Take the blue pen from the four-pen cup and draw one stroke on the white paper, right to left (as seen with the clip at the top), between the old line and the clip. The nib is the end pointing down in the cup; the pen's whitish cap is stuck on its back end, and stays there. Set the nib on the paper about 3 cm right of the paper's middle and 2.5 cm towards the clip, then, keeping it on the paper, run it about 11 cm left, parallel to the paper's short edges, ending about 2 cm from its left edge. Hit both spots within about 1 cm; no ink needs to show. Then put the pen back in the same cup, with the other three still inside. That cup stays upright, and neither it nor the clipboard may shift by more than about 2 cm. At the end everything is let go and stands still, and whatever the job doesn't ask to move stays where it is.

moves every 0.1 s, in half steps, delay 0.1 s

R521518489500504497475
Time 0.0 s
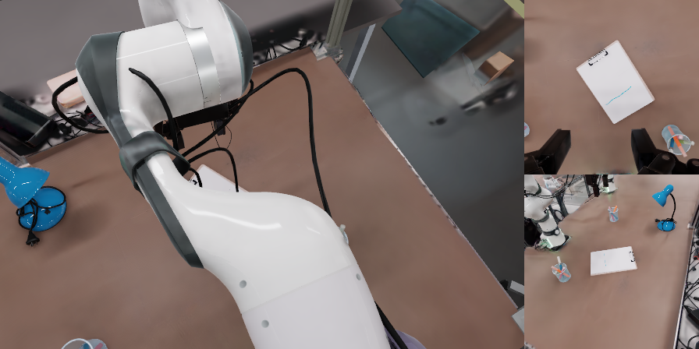C567 R474657336496600494591506541063e523605231

R540538477504508495475
R542540475504506495477
R539536475505506494484
R543540477504508492491
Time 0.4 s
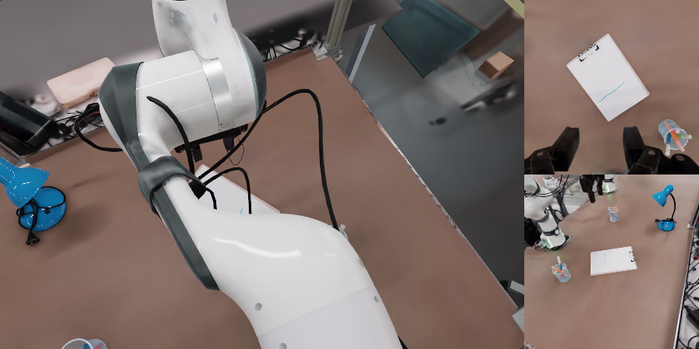C567 R481663332499600495593503537043e527603224

R549548472505508494500
R550546469505508494500
R550544469505508494500
R548548471505508494500
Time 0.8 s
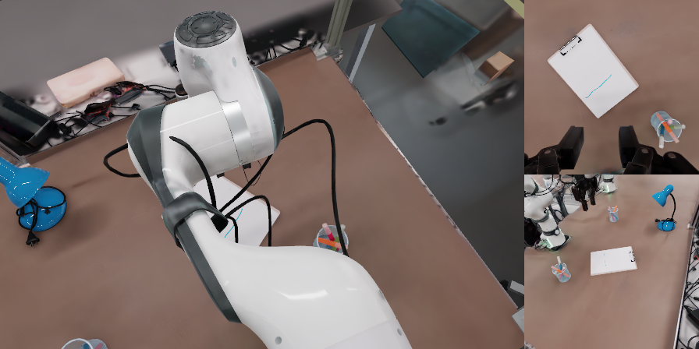C567 R491672326504600497595497532037e531603216

R549546472505508494500
R549544472505508494500
R548544473505510494500
R549546472505510494500
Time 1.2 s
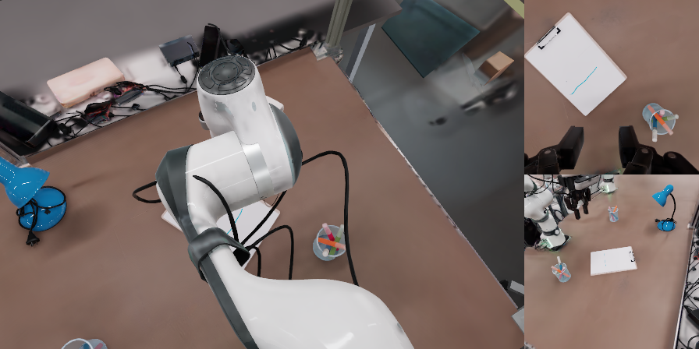C567 R501682321509600500596491525037e535603208

R549546472504508492500
R548544471504508492500
R548546473505508494500
R549544472505508494500
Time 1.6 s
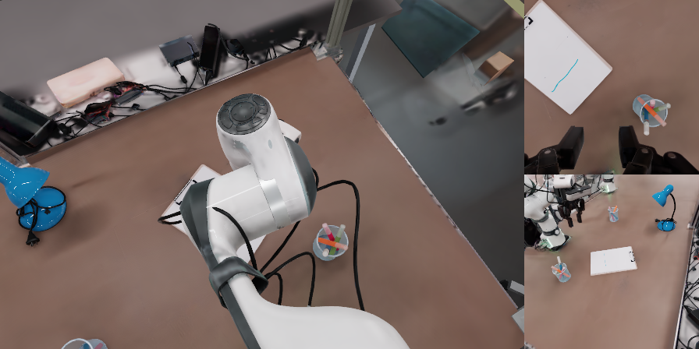C567 R511691315515599501597486519037e538604200

R549544472505508494500
R548544473505508494500
R548546473505508494500
R551546471504508492500
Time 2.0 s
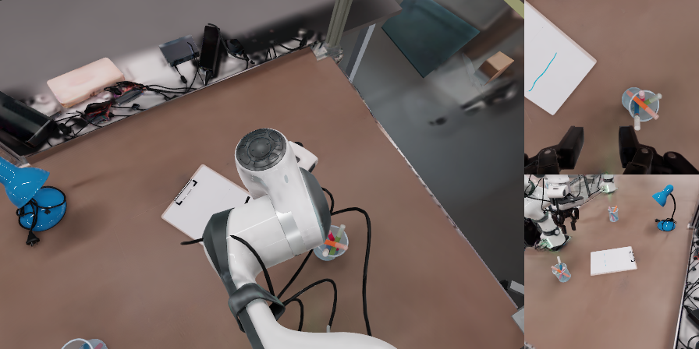C567 R521701309519598503597481512037e540606193

R548546473504508492500
R546546475505508494500
R547548476505508494500
R547550476505506494500
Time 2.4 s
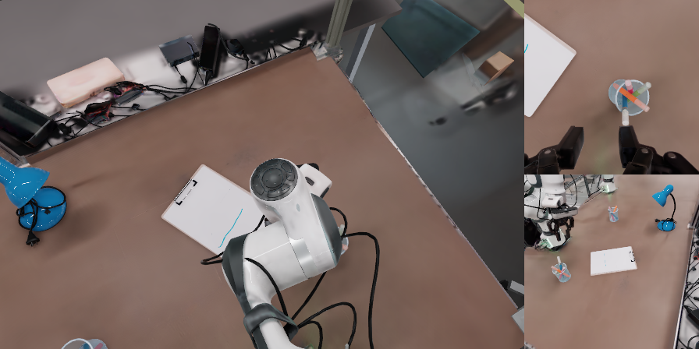C567 R531710303525597504597475505037e540607188

R544552479504506495500
R541548481505506496500
R527530489
R518524494
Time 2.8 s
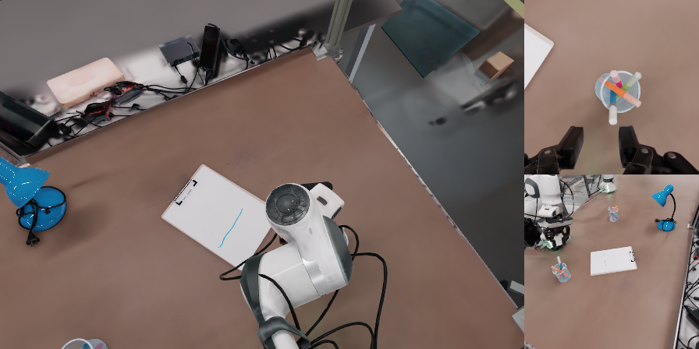C567 R540720299528596505596472501037e539608186

R515526496
R519530495
R514526499
R512516499
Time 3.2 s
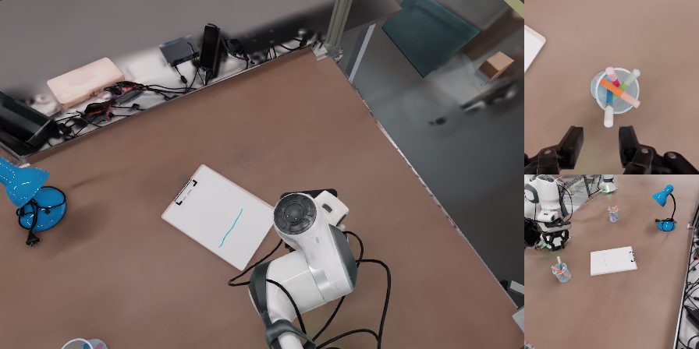C567 R543726298528596505596472500037e538608186

R509514498
R509514498
R507514500
R510514500
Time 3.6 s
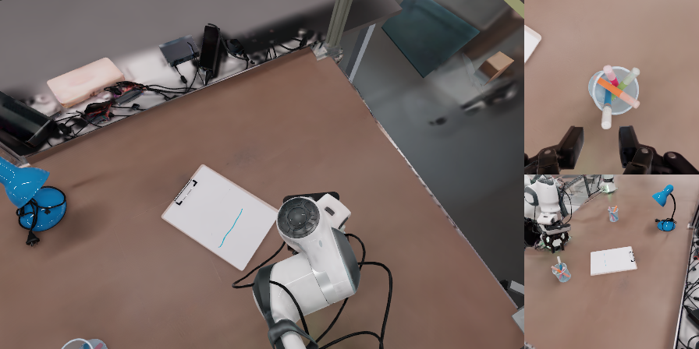C567 R545728297528596505596472501037e538607187

R507514500
R504508499
hold
hold
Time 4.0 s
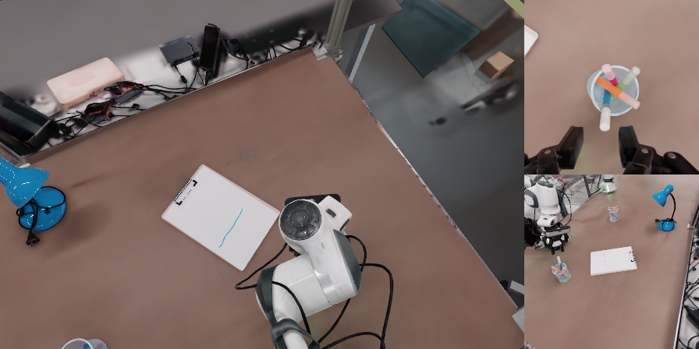C567 R546731297528596505596472501037e538607189

hold
R510526503
R517548502
R514550502497500500500
R510534503
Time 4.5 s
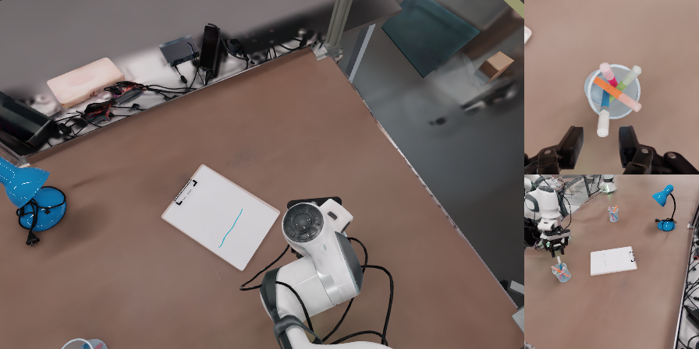C567 R548737297528596505596472501037e537605193

R508524504
R510528503
R507526502
R506518501
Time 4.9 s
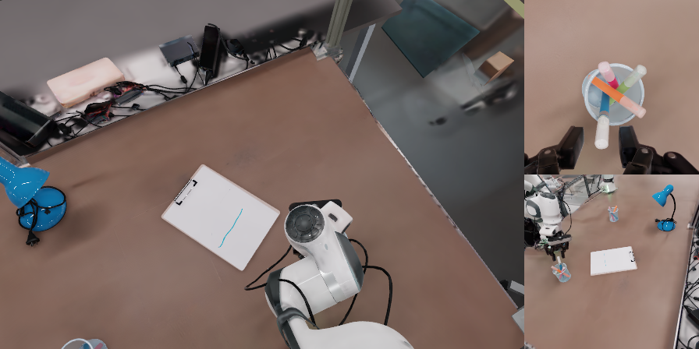C567 R549742298528596504596471501037e536604200

R506514501
R506514501
R504514502
R504516502
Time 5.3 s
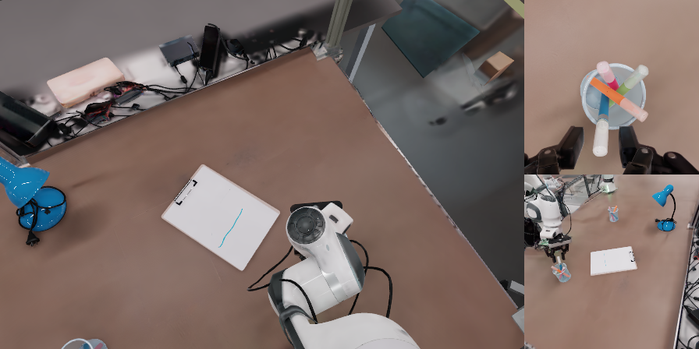C567 R550745298529596504596471501037e535603204

R503512500
R503506500
hold
hold
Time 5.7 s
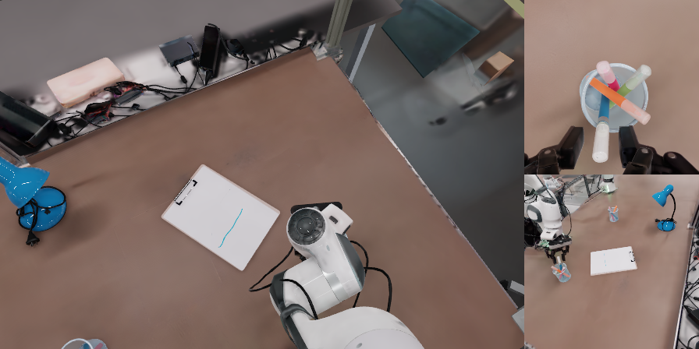C567 R551747298529596504596471501037e535603206

hold
R500500500500500500462
R500500500498500501462
R500500500498500501464
R500500500500500500472
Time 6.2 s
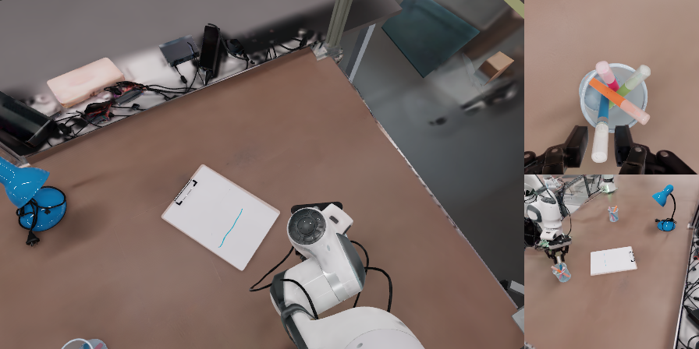C567 R551747298528596504596472501025e535603206

R497500500500500500479
R497500500500500500484
R499500498500500500484
R499500498500500500484
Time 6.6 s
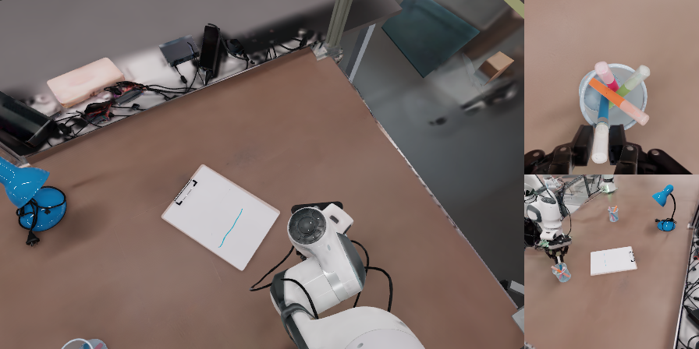C567 R551747298528596504596472501016e535603205

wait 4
R493464488496494501490
R484428477494488502490
R479392466492484503490
R481390462491482502490
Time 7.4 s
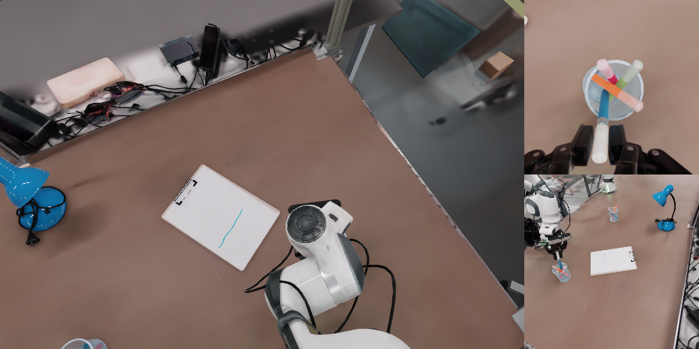C567 R549737295528596503596472507016e537606194

R479392466488482501490
R477390470491482502490
R453410491490480503490
R432430510487476503490
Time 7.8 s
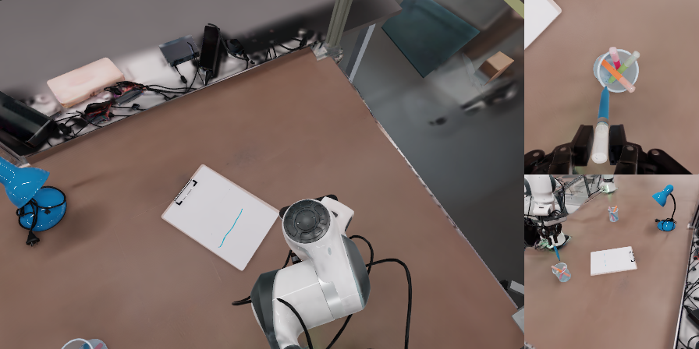C567 R543715288526597501594475523016e543614175

R430474537486476501490
R445502550488480501490
R456520551490482503490
R468510534494488502490
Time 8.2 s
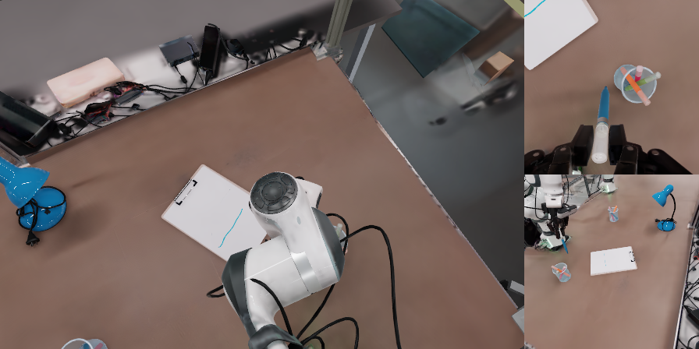C567 R529711294525597496589479540016e544609185

R467506536493488500490
R461510541491482502490
R448520553490480503490
R469514542494488502490
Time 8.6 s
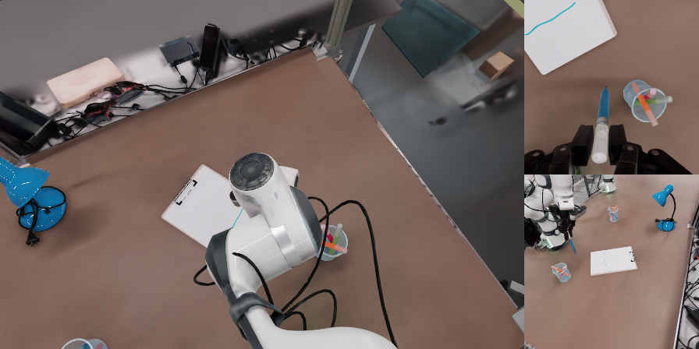C567 R520714302524597493583483552016e541605198

R472508536494488502490
R462510539494482502490
R448518553491482502490
R466516541493488500490
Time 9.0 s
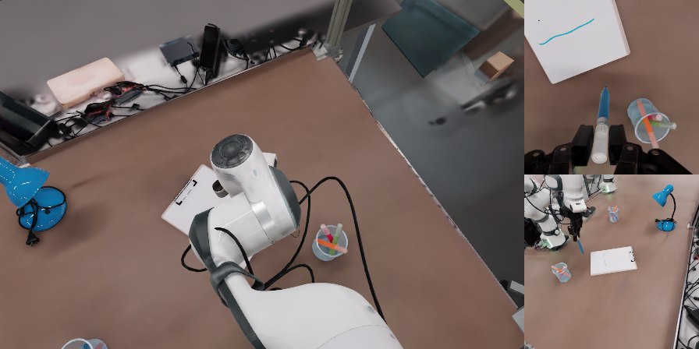C567 R512717309524597491577487562016e536603210

R471510538493488500490
R462510539491484502490
R449520552490482503490
R468516540493488500490
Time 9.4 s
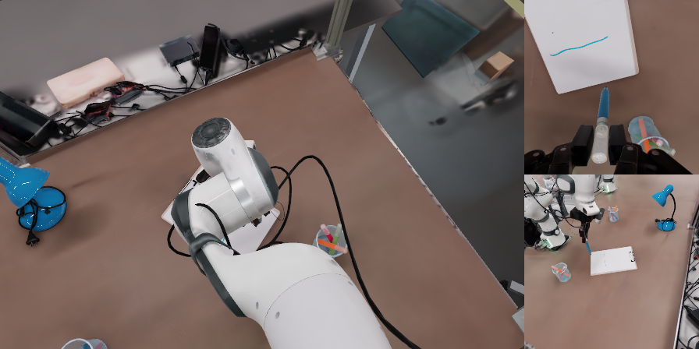C567 R503721317524596488570491571016e529603222

R471510538496488501490
R462512539494482502490
R449522552491482502490
R469520539492488499490
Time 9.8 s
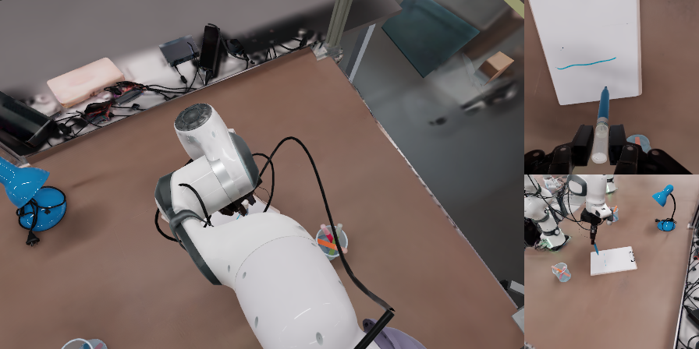C567 R495724325524596487561496579016e522605232

R468514534496492501490
R460514536497494502490
R450526543496494501490
R467524536496494498490
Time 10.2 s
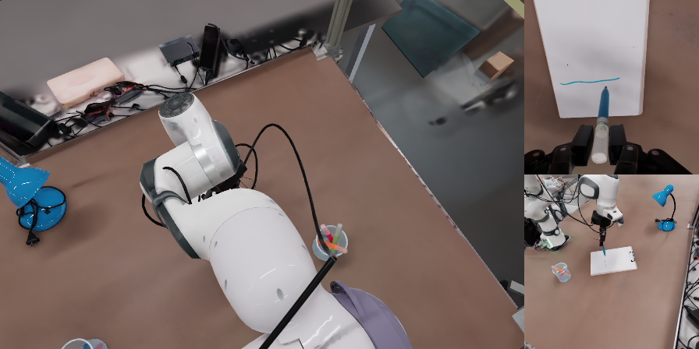C567 R486728331524596484556499583016e515609242

R478516527
R480510520
R477518520
R480518520
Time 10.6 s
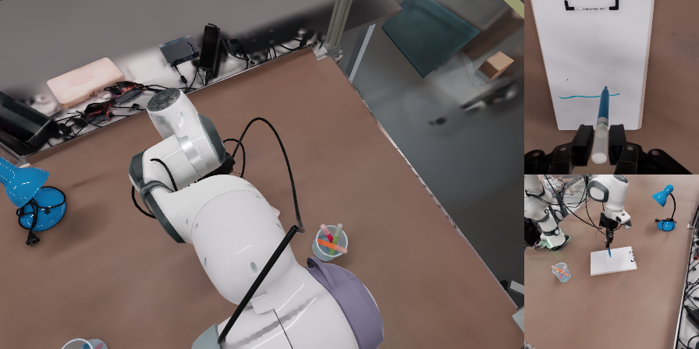C567 R480732336525595484554500584016e510613249

R486510518
R491506515
R493508513
R493508513
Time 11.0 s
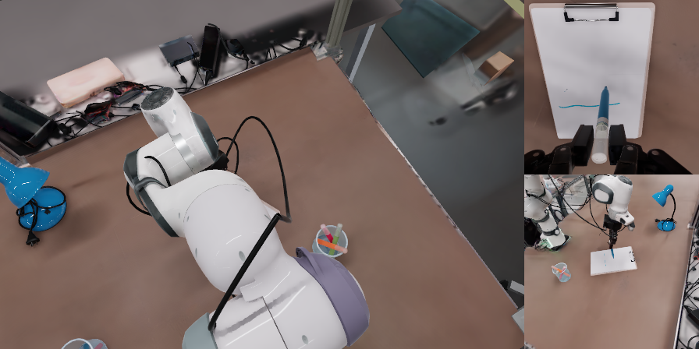C567 R477735338525595484554500584016e508615252

R491506515
R491506512
R496506508
R500504507
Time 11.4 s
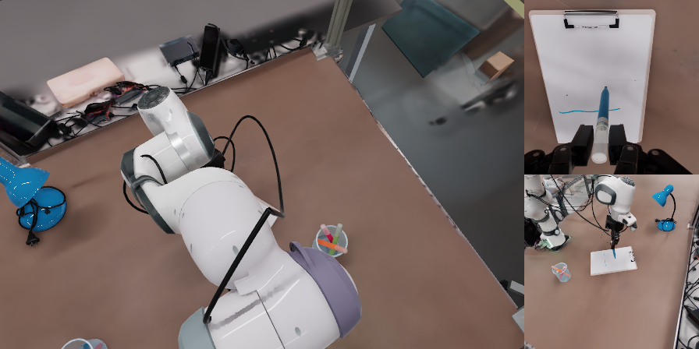C567 R475736339525595484554500584016e506616253

R503500508
R503498508
R505500506
R504500505
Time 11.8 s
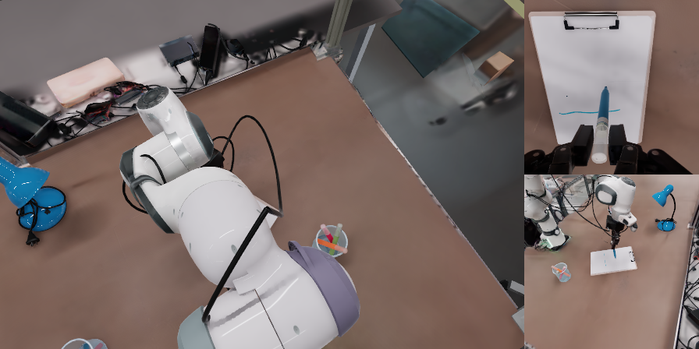C567 R474736340525595484554500584016e506617254

R504500505
hold
hold
hold
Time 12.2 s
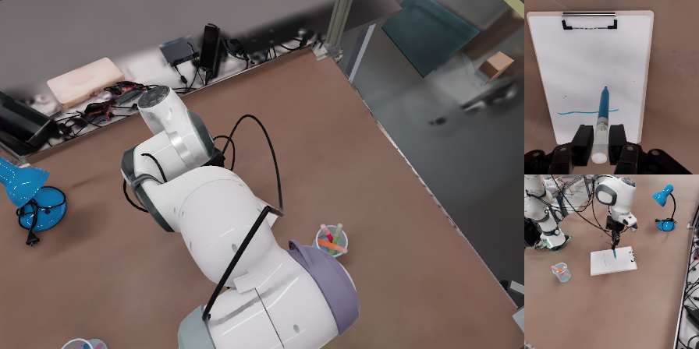C567 R475736340525595484554500584016e506617254

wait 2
R500506500
R500512500
R500514500
R500514500
R502512499
R500512500
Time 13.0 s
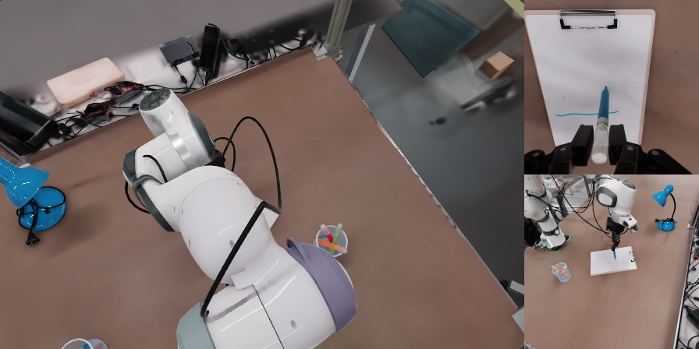C567 R475739340526595484554500584016e505618255

R500512500
R500514500
R500512500500502500490
R500512500
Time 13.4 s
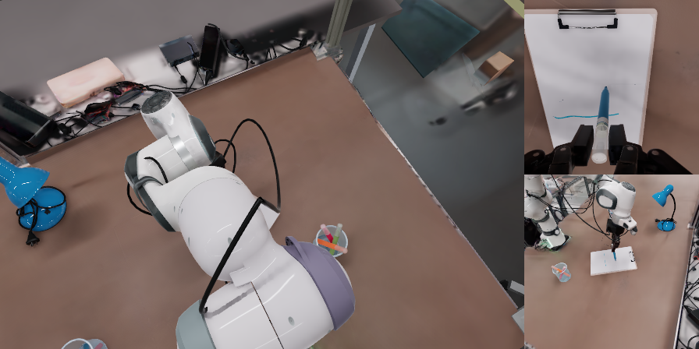C567 R475741340526595484554500584016e505618256

R500508500
R498510501
R500510500
R500512500
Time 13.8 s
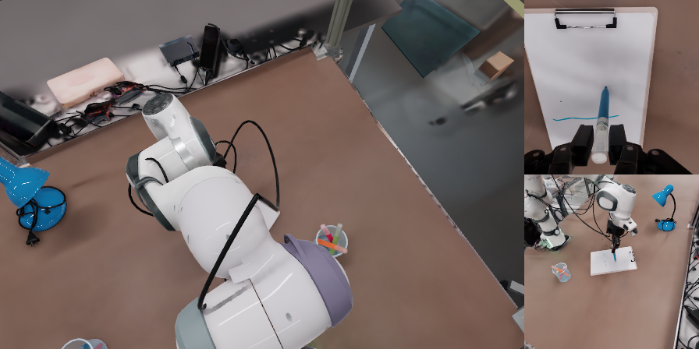C567 R475743340526595483554500584016e504619256

R500500500
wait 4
R499502498
R499504498
R492504486
R483504475
R474504460
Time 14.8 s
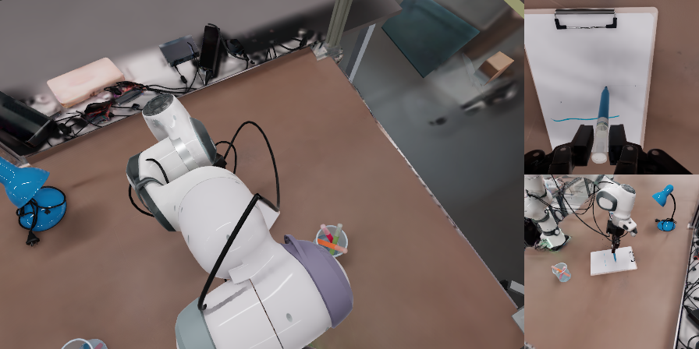C567 R475743339525595484555500584016e505618256

R471506456
R474506457
R475506458
R474506457
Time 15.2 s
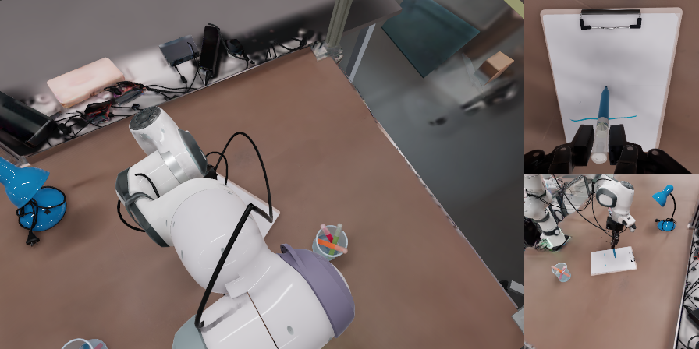C567 R469743331526595484554500584016e504616252

R473506458
R482506473
R487506477
R487504477
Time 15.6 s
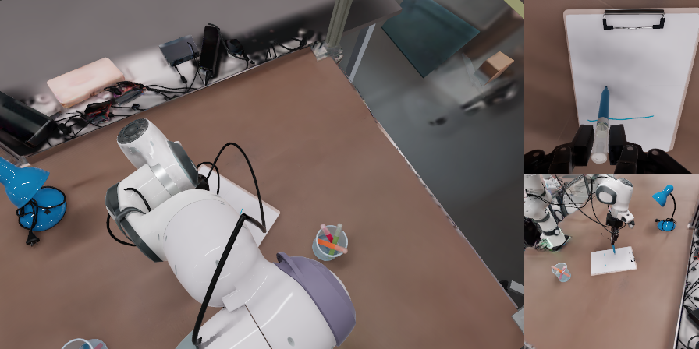C567 R465743325526595484554500584016e504615249

R482504471
R487504480
R493506488
R493504488
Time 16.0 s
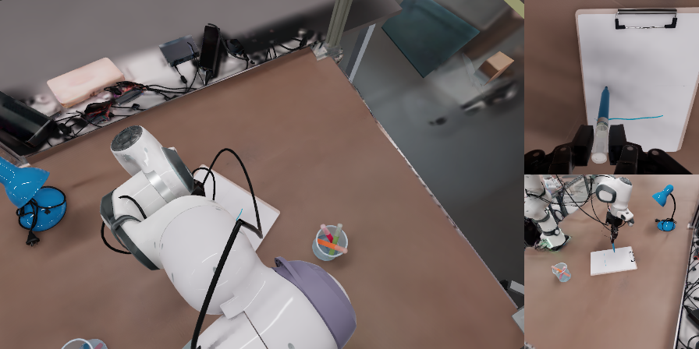C567 R463743321526595484554500584016e504614247

R489504483
R488504481
R491504485
R492504486
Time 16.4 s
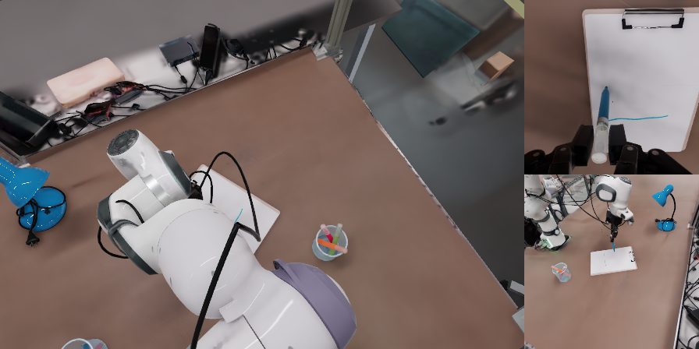C567 R461743318526595484554500584016e504613246

R494504489
R497504492
R499504496
R498504497
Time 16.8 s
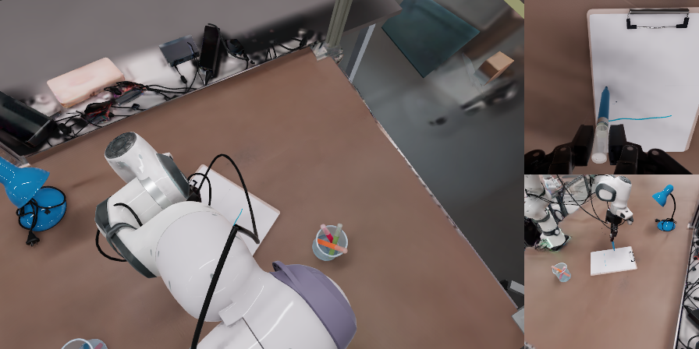C567 R460743317525595484554500584016e505613245

R498504497
R499504498
R499504498
R499504498
R499504498
R508468497
R516434495
R540424489502508499490
R559446485503518498490
R567474482503522498490
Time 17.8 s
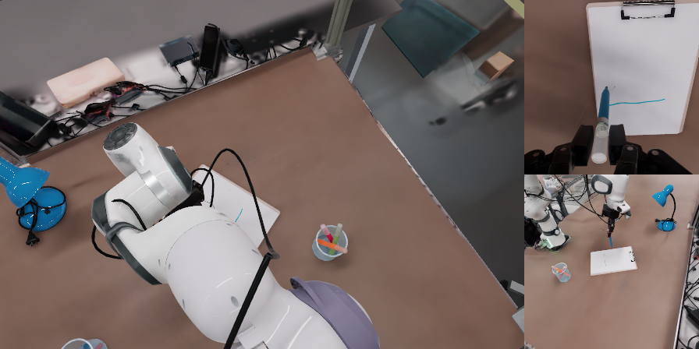C567 R465732315525595483558499581016e510609240

R537484492503512500490
R537478492504512499490
R550480487503518498490
R573474484504522499490
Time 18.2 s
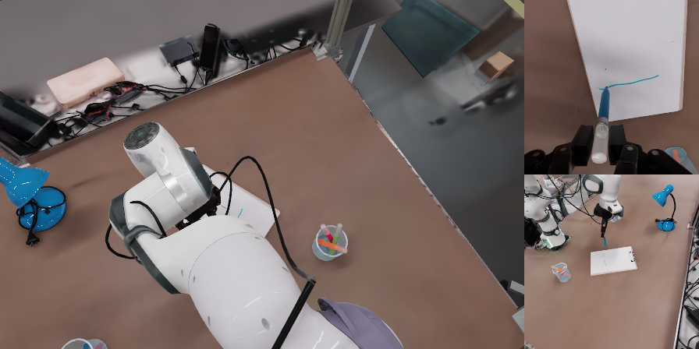C567 R475729313523595482568497573016e516606235

R547478492503512500490
R541480488504512499490
R550482487503518498490
R573472484504522499490
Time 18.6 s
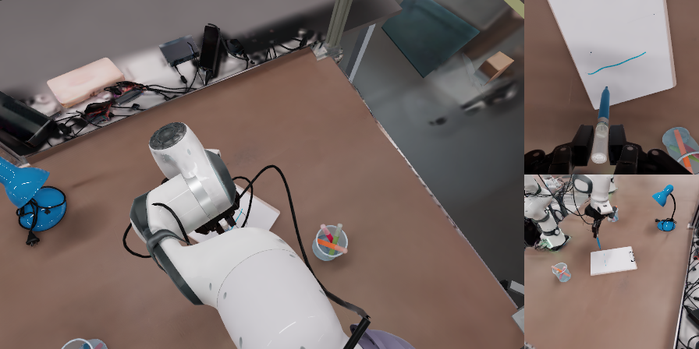C567 R485725310521596481577495564016e522604228

R548478491504514499490
R540484489503512498490
R549482488503518498490
R573472484503522498490
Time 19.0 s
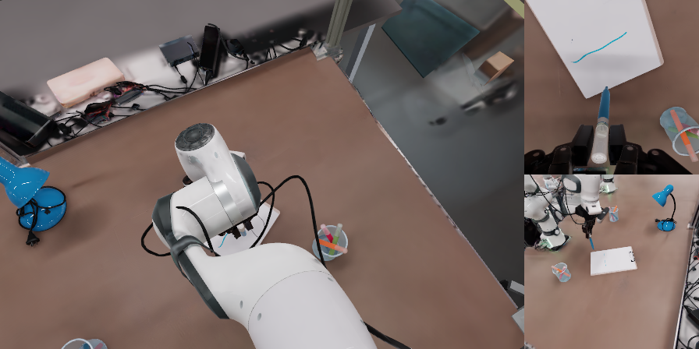C567 R496722307519596481585494553016e529603221

R549476488504512499490
R541486488503512498490
R553486490503518498490
R575476485504522499490
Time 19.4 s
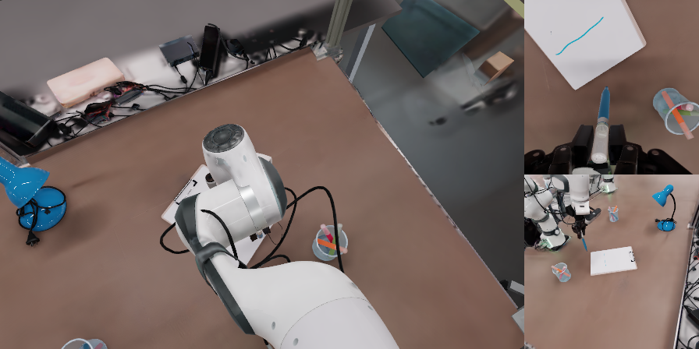C567 R507718304518596480591492542016e534603214

R547480489504514499490
R543488487503512498490
R554492488502518496490
R577484486504522499490
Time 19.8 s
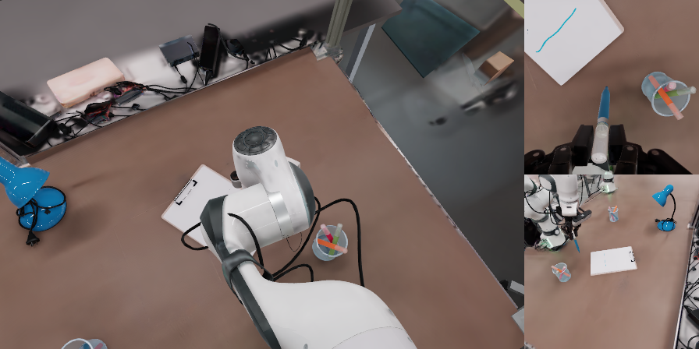C567 R518715302516597481595490529016e538603207

R549484488504512499490
R544492489
R555496490
R573492489
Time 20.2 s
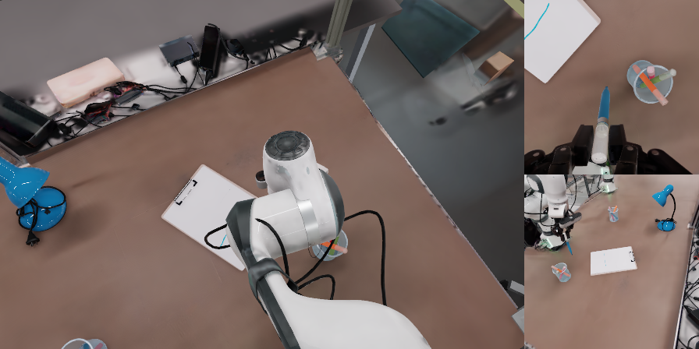C567 R529713299515597481597489522016e541604201

R551490491
R535496493
R535500493
R541500494
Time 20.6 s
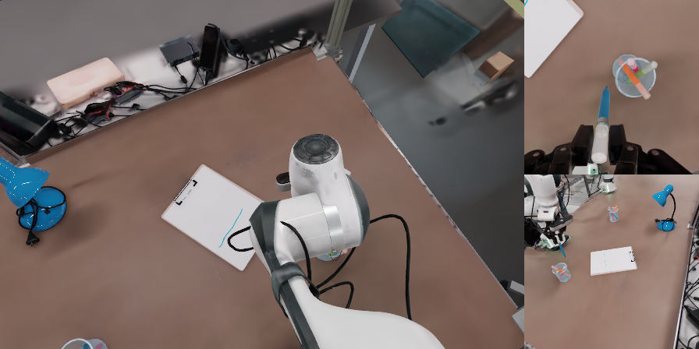C567 R539713298515597481597490522016e542605197

R532498496
R523498497
R519498498
R519498498
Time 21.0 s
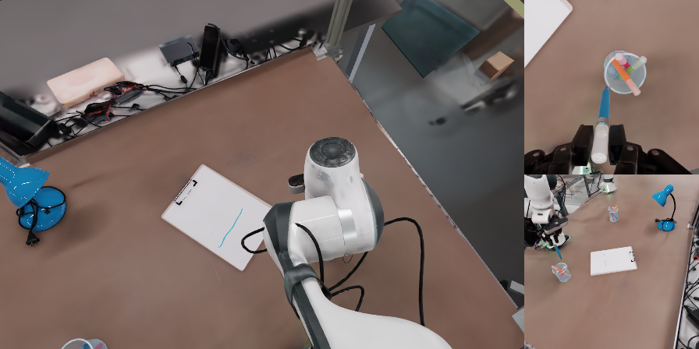C567 R544713297515597481597490522016e543606196

R519498498
R519498498
R519496498
R513496497
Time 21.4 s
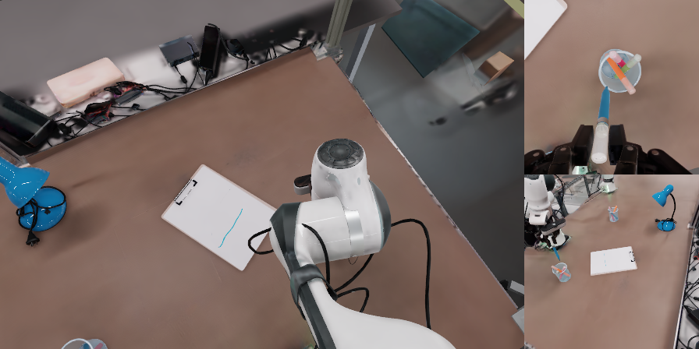C567 R547713296515597481597490522016e543606195

R507498500
hold
R503496500
R503496500
R503496500
R503496500
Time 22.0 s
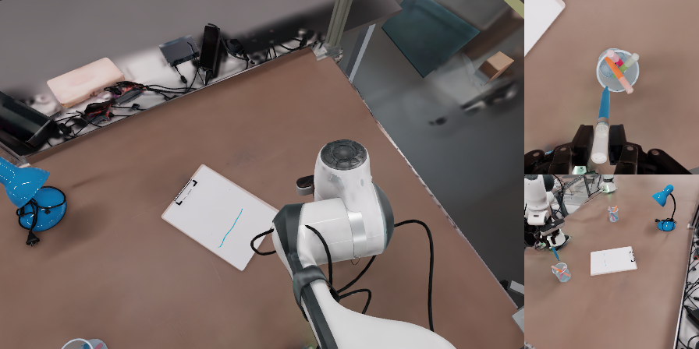C567 R548713296515597482597490522016e543606195

hold
hold
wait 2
R502530503
R505560506
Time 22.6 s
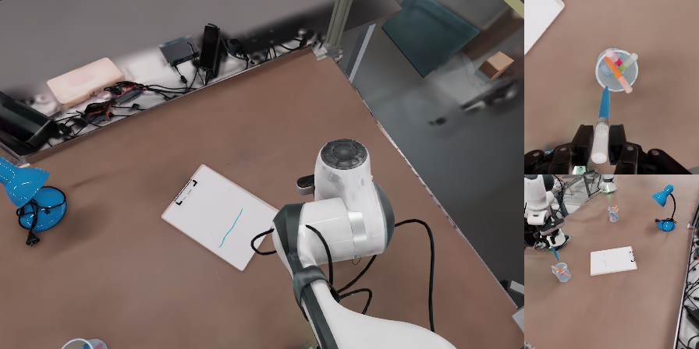C567 R548713296515597481597489522016e543606195

R503562508
R505558509
R505556509
R506568508
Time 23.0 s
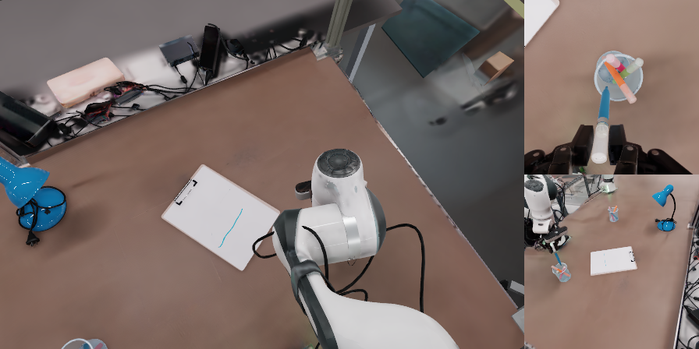C567 R549725297515597481597489522016e542605201

R505546509
R503530508
R504530505
R504538505
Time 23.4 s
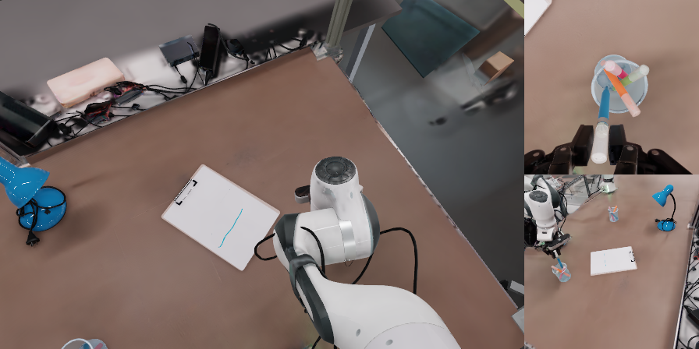C567 R550734298515597481597489522016e540603208

R502532506
R504520505
R501516502
R501518502
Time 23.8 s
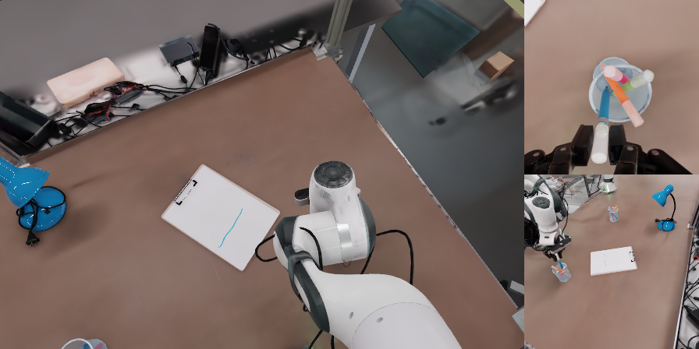C567 R550740299515597481597489522016e539603212

R501518504
R502518503
R502516503
R501510502
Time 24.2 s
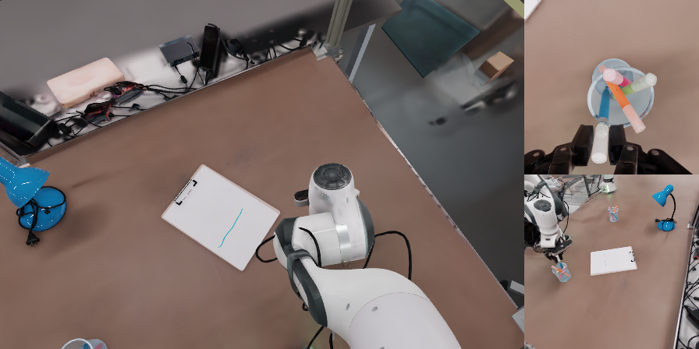C567 R550743299515597481597489522016e538603215

R500504503
hold
hold
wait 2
R500502500498500501540
